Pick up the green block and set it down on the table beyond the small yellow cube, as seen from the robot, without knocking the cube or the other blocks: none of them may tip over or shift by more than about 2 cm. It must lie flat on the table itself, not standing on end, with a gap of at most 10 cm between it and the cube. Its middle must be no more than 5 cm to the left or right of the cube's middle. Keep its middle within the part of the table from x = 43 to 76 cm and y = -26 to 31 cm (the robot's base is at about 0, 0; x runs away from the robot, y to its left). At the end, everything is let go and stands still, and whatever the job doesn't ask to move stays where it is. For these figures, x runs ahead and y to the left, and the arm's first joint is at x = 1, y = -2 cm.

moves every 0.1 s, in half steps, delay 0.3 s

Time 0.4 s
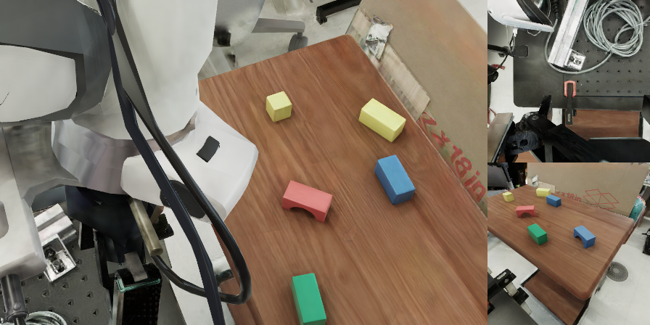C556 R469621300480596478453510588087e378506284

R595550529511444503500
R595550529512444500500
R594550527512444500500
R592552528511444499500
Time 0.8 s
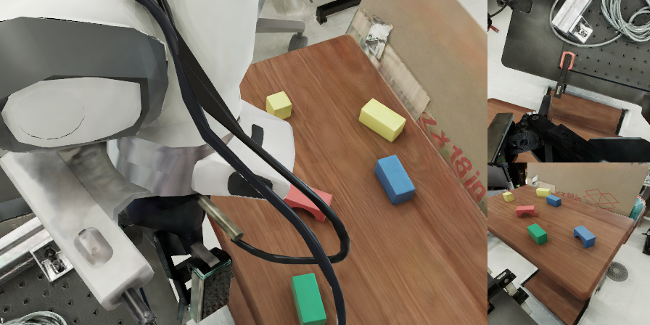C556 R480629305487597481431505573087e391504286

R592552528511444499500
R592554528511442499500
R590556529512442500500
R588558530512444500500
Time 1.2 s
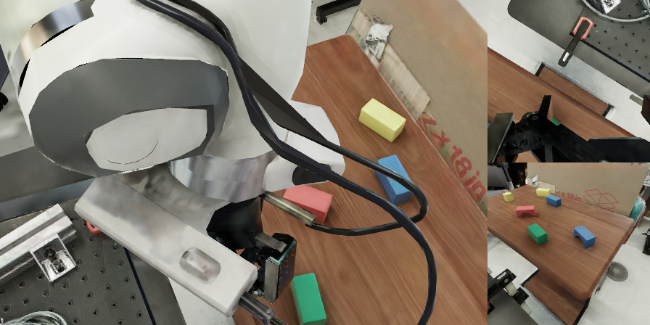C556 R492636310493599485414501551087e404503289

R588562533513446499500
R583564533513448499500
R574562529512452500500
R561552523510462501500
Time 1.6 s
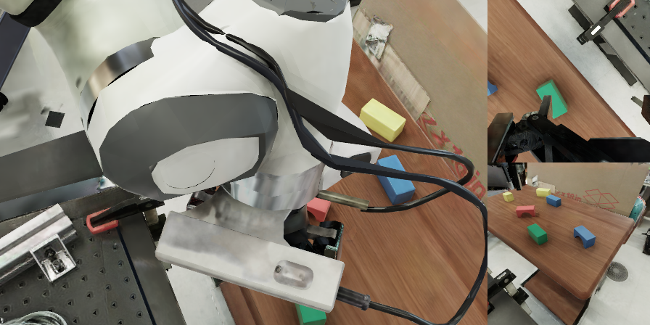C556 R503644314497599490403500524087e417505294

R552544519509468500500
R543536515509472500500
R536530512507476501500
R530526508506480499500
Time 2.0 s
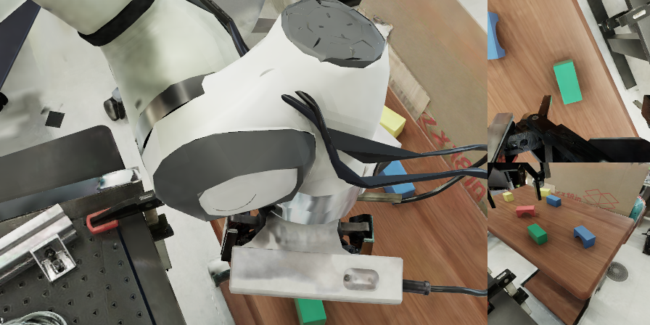C556 R511653317499600494400499503087e428509298

R527522508506484499500
R523518508506488499500
R523516508506488499500
R523516508506488499500
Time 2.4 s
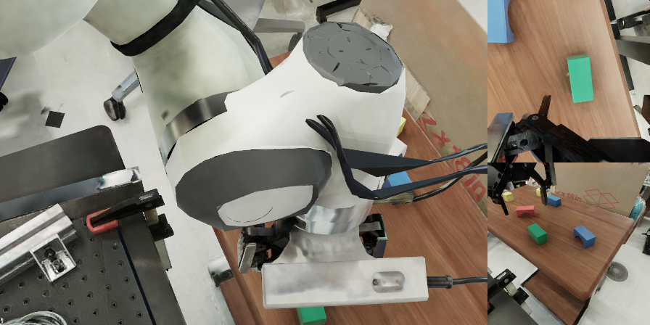C556 R515657319500600496400499492087e433511300

R523518508506488499500
R520516507504490500500
R516512505504494500500
R515508506504496500500
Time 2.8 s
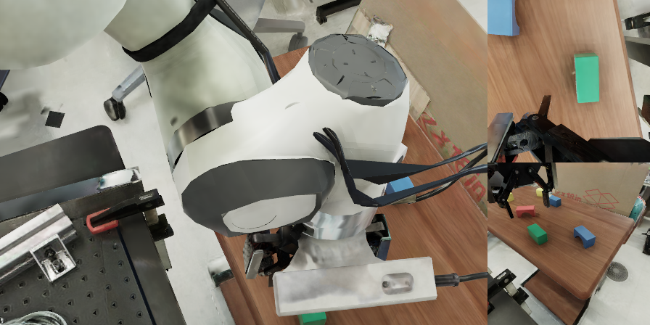C556 R516659319500600498401500487087e436513301

R514504504
R514502504
R511500503
R510502501
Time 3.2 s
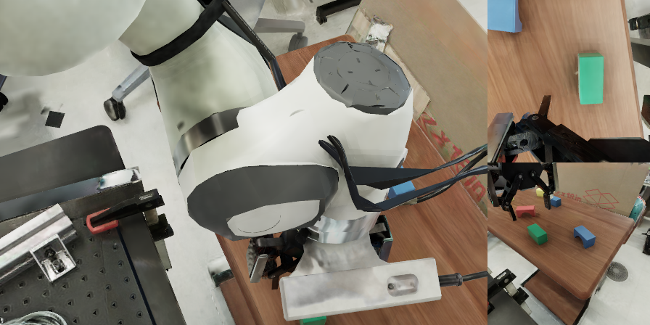C556 R517660319500600498401499485087e437513301

R507502501
R503502501
hold
hold
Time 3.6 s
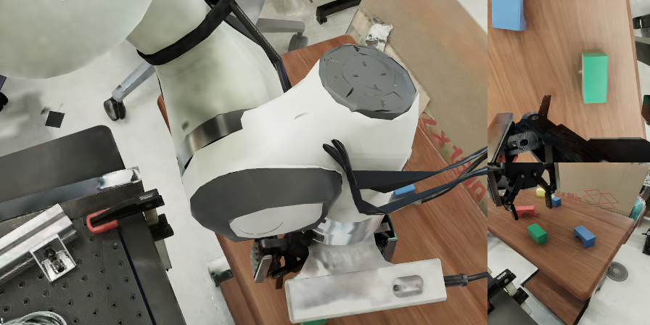C556 R518660320500600500401500484087e438514301

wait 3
R494518494500496500500
R490534490
R489536488500494500500
R487544489
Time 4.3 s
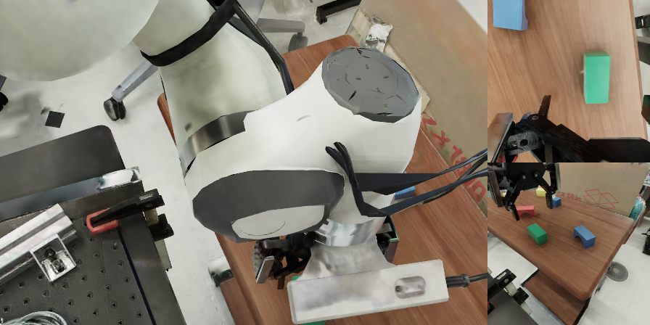C556 R518661320500600500401500484087e439514301

R486542492
R485538494
R485532494500496500500
R486526496
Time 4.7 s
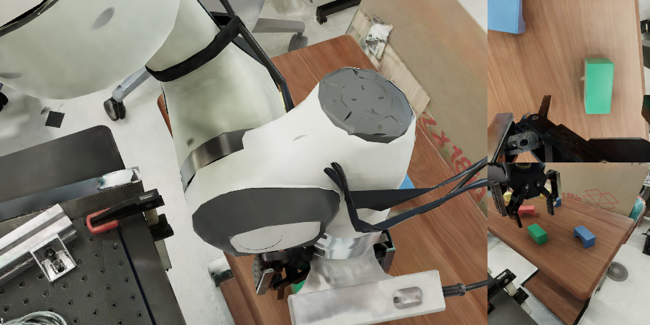C556 R518666318500600500402500481087e442516301

R488520495
R489518497
R491516496
R492518498
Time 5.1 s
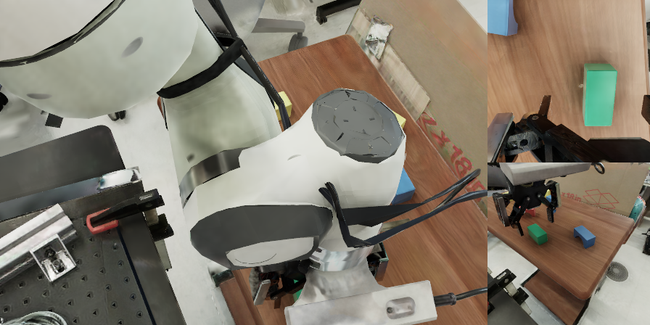C556 R517671318500600500402500480087e445519302

R492516498
R492510498
R493506499
R495502498
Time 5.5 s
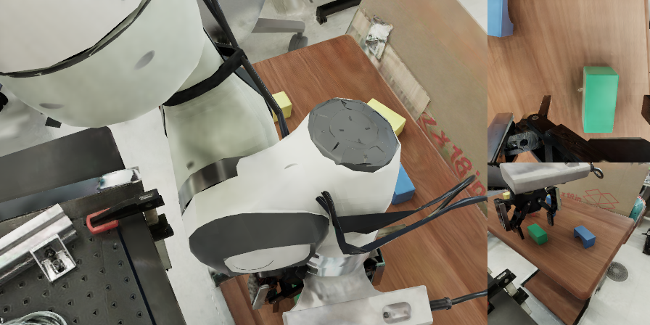C556 R517673318500600500402500480087e447520302

R495500498
R495500498
R495500498
R495500498
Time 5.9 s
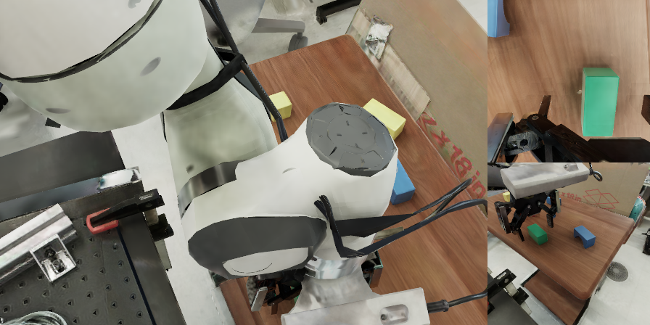C556 R517674318500600500402500480087e447520303

R495500498
R495500498
R496498500
R497498499
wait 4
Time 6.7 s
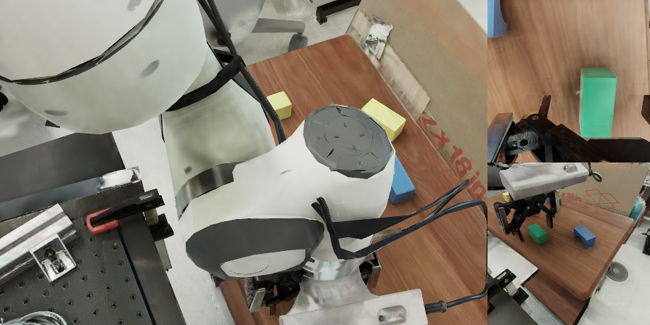C556 R516674318500600500402500480087e447520302

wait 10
R498498501500500500460
R498498501500500500460
R497498499500500500460
R497498499500500500460
R497500499500500500460
R498500501500500500460
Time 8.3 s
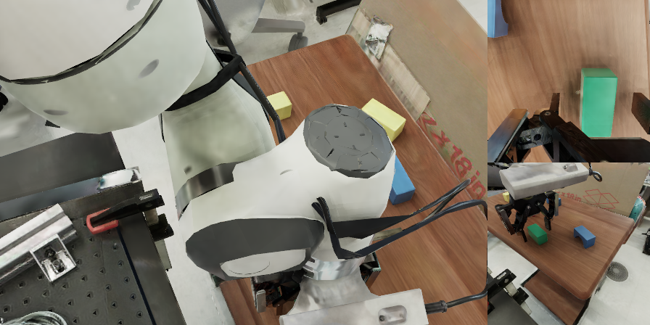C556 R516674318500600500402500480057e447520302

R500500500500500500462
R500500500500500500471
R500500500500500500471
R500500500500500500471
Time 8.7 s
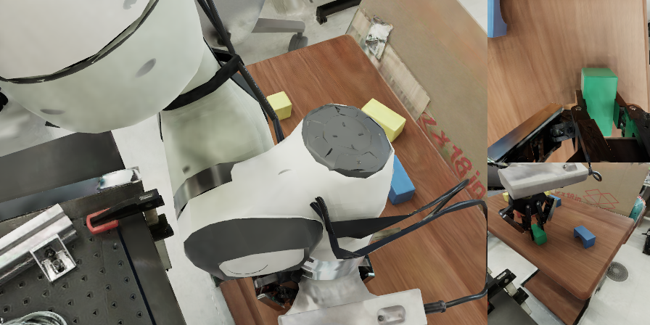C556 R516674318500600500402500480028e447520302

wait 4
R500478500
R500458500
R501428506
R497404511
R499394542
R501392571
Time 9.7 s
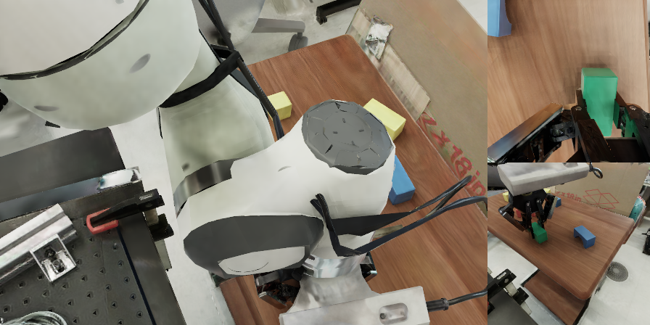C556 R517671318501600500402501480028e444518302

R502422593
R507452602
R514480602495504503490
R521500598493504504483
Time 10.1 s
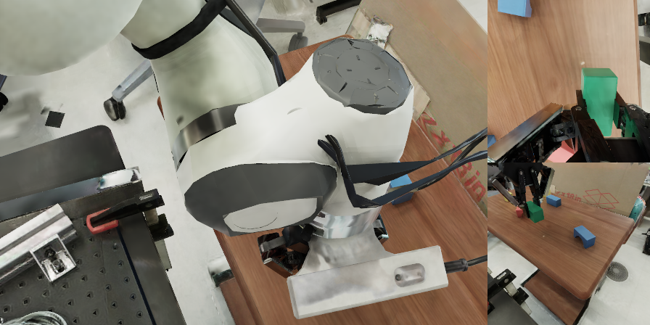C556 R517655326501600502402502478027e436513301

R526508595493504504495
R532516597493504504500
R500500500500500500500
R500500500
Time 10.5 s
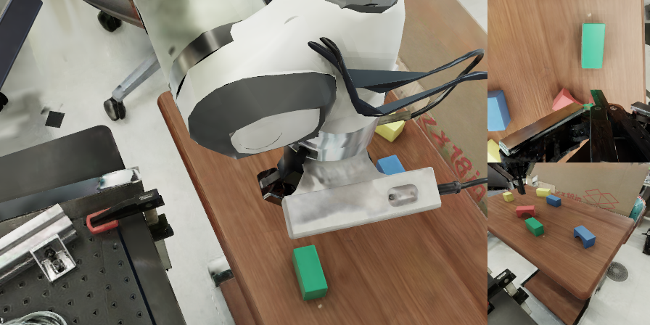C556 R517650341501600503403502478000e432511303

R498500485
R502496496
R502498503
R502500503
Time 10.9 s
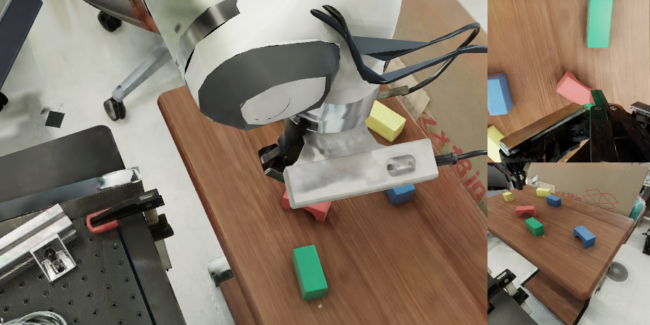C556 R517650343501600503403502478000e433512304

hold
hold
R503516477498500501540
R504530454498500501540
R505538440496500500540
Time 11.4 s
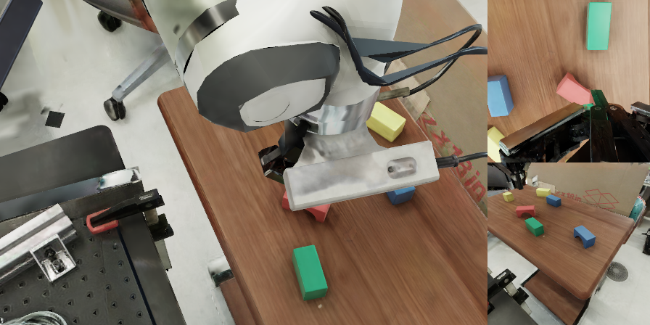C556 R517650344501600503403502478000e433512303

R508538440497500499540
R509538447496498500540
R510536457496498500540
R512534464496498500539
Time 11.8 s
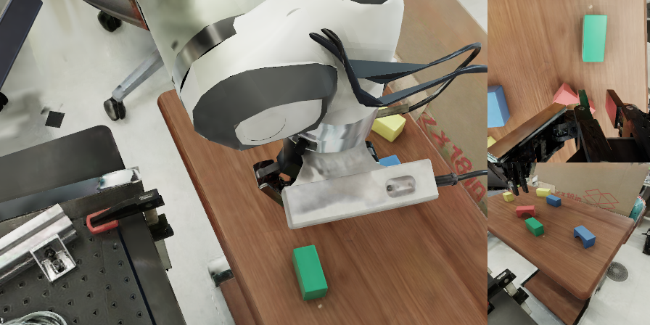C556 R516652337501600503402501478036e433512303

R513534470496498500527
R514532472496498500515
R514530476
R514530476
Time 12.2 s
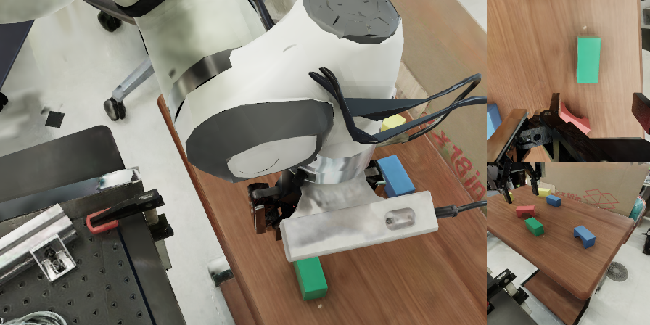C556 R516655332501600502402501478084e434512302

R514528476
R513528474
R512528477
R513524483
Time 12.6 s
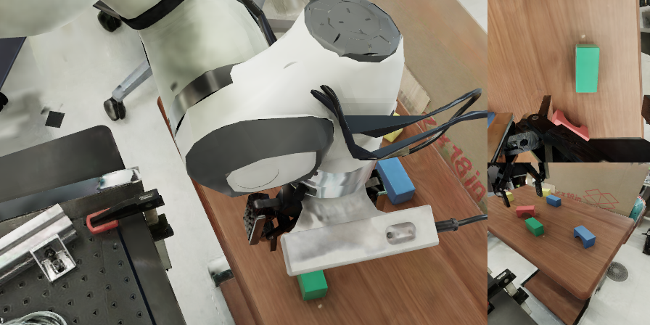C556 R516656330501600502402501478087e435512301

R514522488
R513520490
R513520490
R513518490
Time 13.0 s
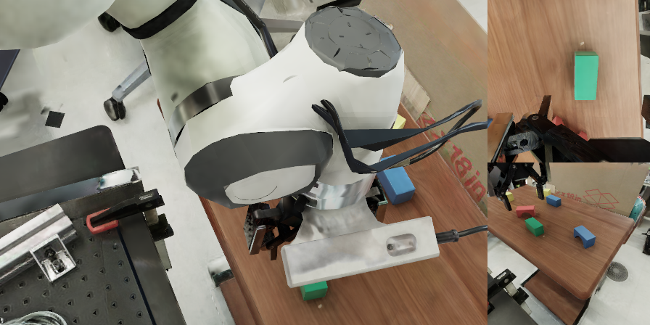C556 R516657328501600502402501478087e436513301

R512518493
R511512496
R512506500
R511500503
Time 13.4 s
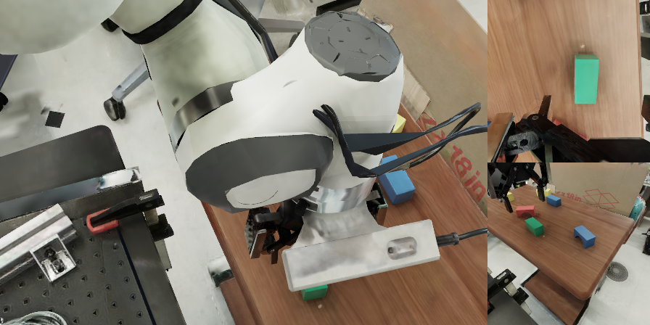C556 R516659327501600501403501477087e437513301

R506496503
R502496503
R497498502
R496498500
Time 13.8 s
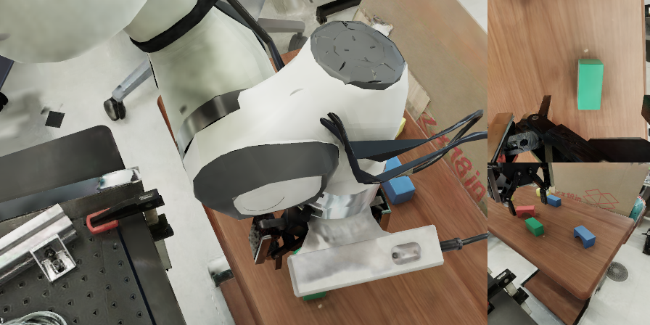C556 R518660327501600500403501477087e438514302

R494498501
R494498501
R494498501
R494498501
R496498500
R497498502
hold
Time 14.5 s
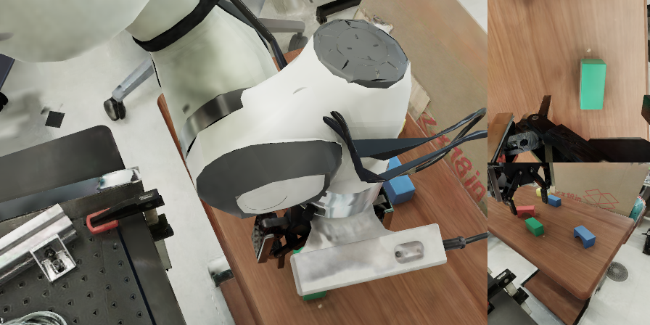C556 R518660327501600500403501477087e439514302

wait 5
R498522501
R498542504
R496548505
R498558505
R504558507
R506554506
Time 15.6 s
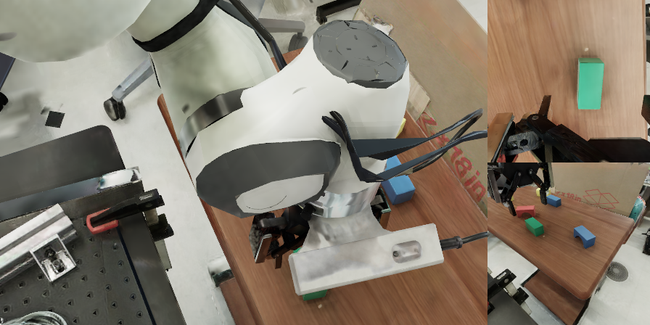C556 R517662327499600500403499477087e440515302

R508548507
R510542506
R511534507
R513530506
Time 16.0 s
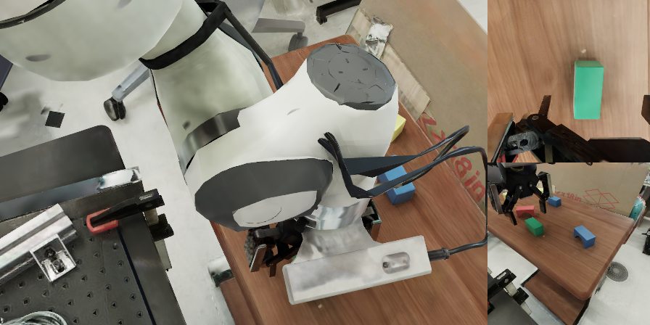C556 R516668327499600500403499476087e443518303

R513530506
R515532506
R515530506
R515526506
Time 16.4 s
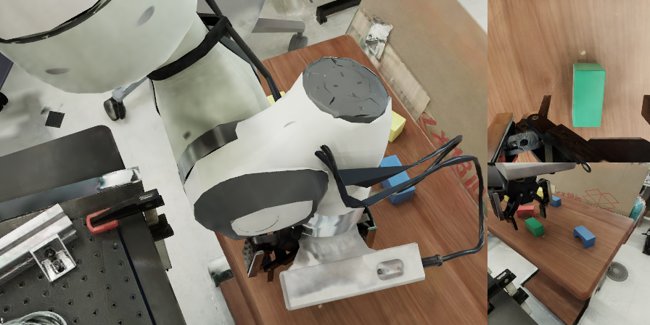C556 R515671327499600500403499476087e445519304

R515520506
R513516506
R513514506
R509514504
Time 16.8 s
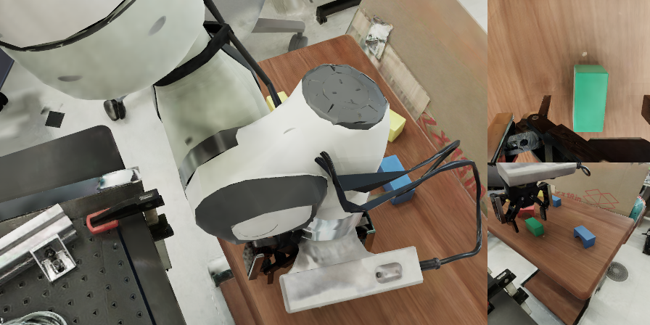C556 R516673327499600500403499476087e447520305

R506510503
R504506502
hold
hold
